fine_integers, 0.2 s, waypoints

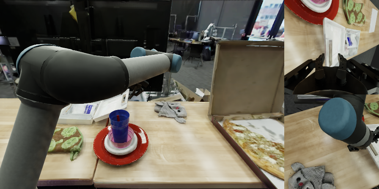R 664 91 143, -20 53 -83, -30 77 56, 44. Camera 2 -239 535, 84 29 -47, 35 -94 4
66412,9076,14350,5306,-28559,-8791,4436

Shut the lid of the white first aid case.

64740,13395,20895,5446,-29285,-6929,4371
